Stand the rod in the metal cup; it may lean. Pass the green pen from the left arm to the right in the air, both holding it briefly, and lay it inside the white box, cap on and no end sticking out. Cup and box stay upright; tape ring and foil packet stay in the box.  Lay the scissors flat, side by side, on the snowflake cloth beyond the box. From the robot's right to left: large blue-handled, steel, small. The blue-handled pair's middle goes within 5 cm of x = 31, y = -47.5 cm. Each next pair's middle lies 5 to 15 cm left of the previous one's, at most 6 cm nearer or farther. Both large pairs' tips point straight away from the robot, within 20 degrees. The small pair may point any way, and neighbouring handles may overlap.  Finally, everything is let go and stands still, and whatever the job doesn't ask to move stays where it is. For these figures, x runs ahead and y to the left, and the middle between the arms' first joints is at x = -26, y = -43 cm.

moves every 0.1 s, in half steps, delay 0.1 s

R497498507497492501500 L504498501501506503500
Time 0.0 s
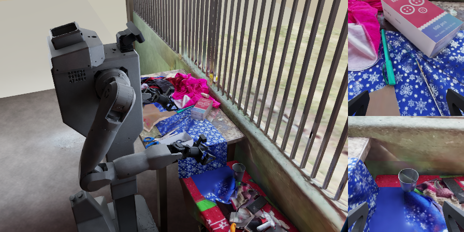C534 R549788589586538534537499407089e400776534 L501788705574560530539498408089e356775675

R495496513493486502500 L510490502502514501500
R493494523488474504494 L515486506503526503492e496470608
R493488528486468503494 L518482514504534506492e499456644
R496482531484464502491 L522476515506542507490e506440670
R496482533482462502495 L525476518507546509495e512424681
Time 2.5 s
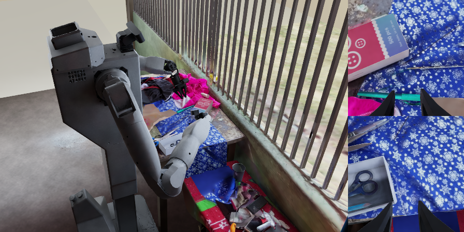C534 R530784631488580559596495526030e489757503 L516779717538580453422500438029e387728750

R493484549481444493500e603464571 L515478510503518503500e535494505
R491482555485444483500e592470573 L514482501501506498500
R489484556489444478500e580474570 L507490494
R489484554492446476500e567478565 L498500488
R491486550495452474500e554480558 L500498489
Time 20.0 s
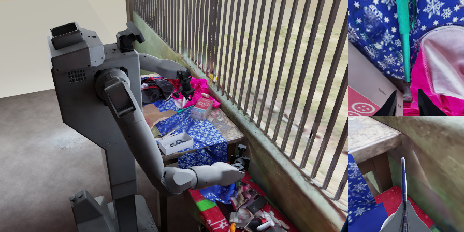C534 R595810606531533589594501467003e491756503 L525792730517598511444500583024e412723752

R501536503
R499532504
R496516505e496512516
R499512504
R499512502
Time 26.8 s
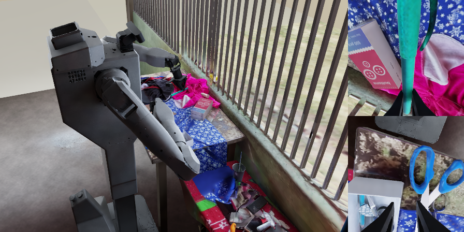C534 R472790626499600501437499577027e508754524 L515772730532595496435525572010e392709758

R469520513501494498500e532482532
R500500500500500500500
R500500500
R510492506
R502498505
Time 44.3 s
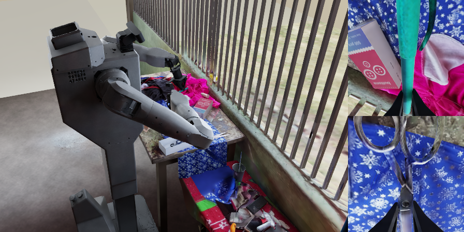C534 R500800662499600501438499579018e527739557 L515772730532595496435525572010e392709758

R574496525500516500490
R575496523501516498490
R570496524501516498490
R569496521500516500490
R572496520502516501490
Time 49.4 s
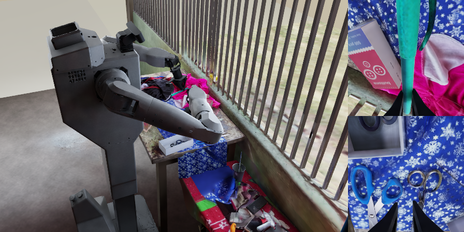C534 R525788651500600499455501589018e535723544 L515772730532595496435525572010e392709758

R456496442499492497500
R456496442498492499500
R457498440498492499500
R459498441497492497500
R457498440497492497500
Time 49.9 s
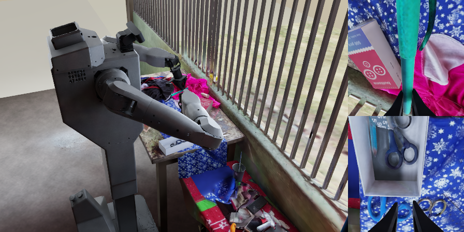C534 R514788638501600498448503585018e533723533 L515772730532595496435525572010e392709758

R456496442498492499500
R456496442498492499500
R459498441499492497500
R455498441499490497500
R455498441498490499500e474514451
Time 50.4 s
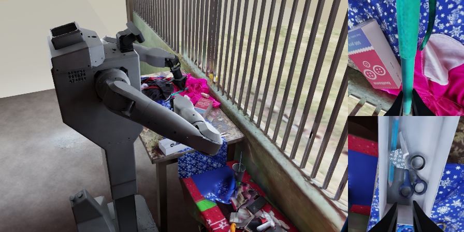C534 R502788625503600497441504580018e530723523 L515772730532595496435525572010e392709758

R456498444496490499500e472518452
R456504448498492499500
R469502464
R486514481
R497524497
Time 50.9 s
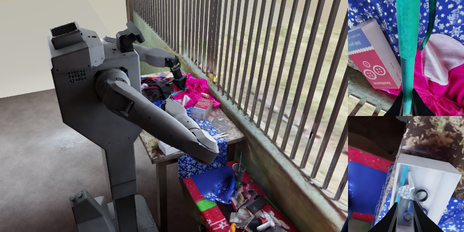C534 R493789616503600496436505576018e526726515 L515772730532595496435525572010e392709758

R497526501
R496522499e484528498
R497514503e483528500
R497516503
R499516502
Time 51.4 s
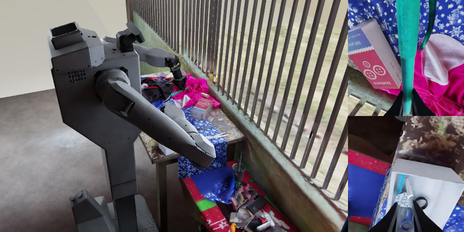C534 R492795616503600496436505577018e523730515 L515772730532594496435525572010e392709758

R502512505
R502512505
R499512504
R500506500e491514501
R502500501e492510499
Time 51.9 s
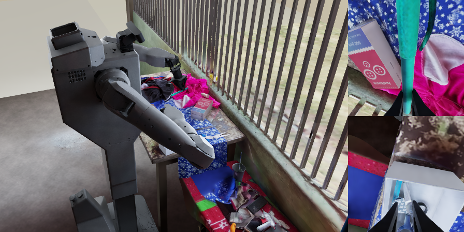C534 R492798616503600496436505577018e522732516 L515772730532594496435525572010e392709758

hold
R507498498
R507496498
R507498498
R506498500
R504498501
hold
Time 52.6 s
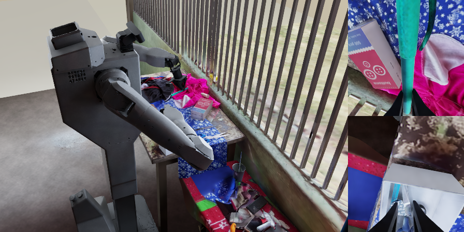C534 R491798617503600496436505577018e521734515 L515772730532594496435525572010e392709758

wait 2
R502512501498496499500
R504524501
R503528503
R493526502
R491524501e483524495
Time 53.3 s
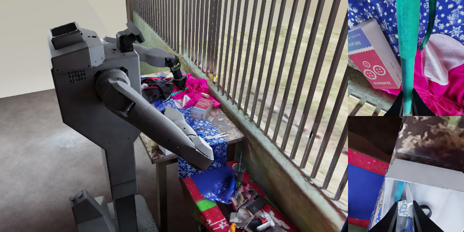C534 R494801617505600495435507576018e521735516 L515772730532594496435525572010e392709758

R492524499e479526494
R488528497
R490526498
R493524502
R495524502
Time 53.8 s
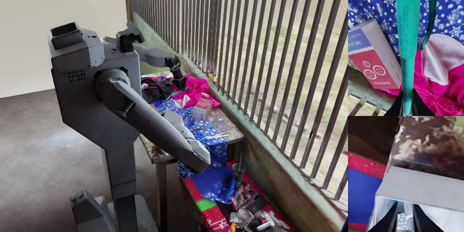C534 R493805617505600496435506576018e518738515 L515772730532594496435525572010e392709758

R494522500
R496518494e487514495
R491510494e488512493
R490510494
R491508494499498502483
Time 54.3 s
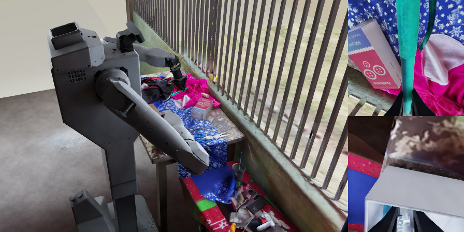C534 R494807618505600496435506576018e517740515 L515772730532594496435525572010e392709758

R491508496499498502483
R494508493497498501492
R494508493497500501492
R494506493499500502492
R495492496
R495478496
R497468497
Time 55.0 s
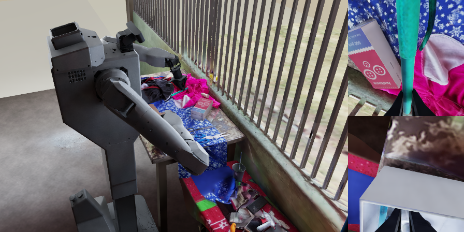C534 R493807618504600496434506575009e517740515 L515772730532594496435525572010e392709758

R500462504
R503470508
R507482509
R504492506
R503494503
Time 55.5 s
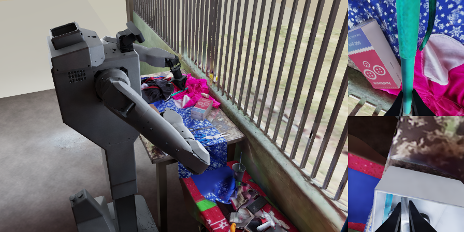C534 R492803617504600495434506575009e518739515 L515772730532594496435525572010e392709758

R501494503
R500492504
R503494503
R503494503
R502496501
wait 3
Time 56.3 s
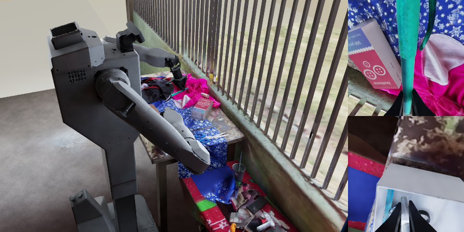C534 R492802617504600496434506575009e518738515 L515772730532594496435525572010e392709758

hold
R500476500503500503492
R499452502505500504492
R509434514507502505492
R516430526509504504492
R523456546506508502492e537470536
R526482560502512501492e540480561
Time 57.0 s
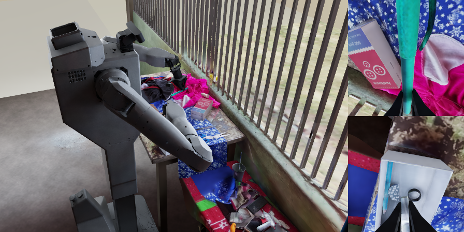C534 R494789621499600501437498578009e522734518 L515772730532594496435525572010e392709758

R533496575501512498492
R531496583501512496492
R525500577500512500492
R522502575499512502492e529488578
R527498578500512500492e532480577
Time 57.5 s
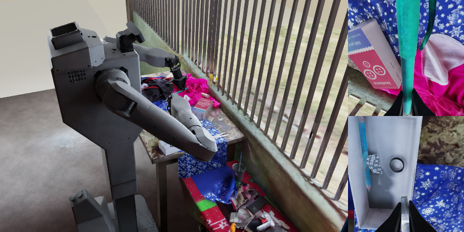C534 R500789636498600501446499584009e527733531 L515772730532594496435525572010e392709758

R535492580501512496492
R533494580501514496492
R524500574500514500492
R523502573499512502492e515484575
R523502573500512500492e515478575
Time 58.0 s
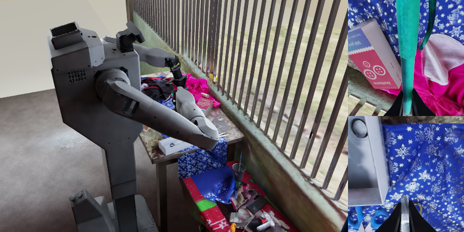C534 R507789654499600501456499590009e531731547 L515772730532594496435525572010e392709758

R533494580500512496492
R530494581501512498492
R524508576500514500492
R521518571500516500492e497496568
R514542551500510500492e492504553
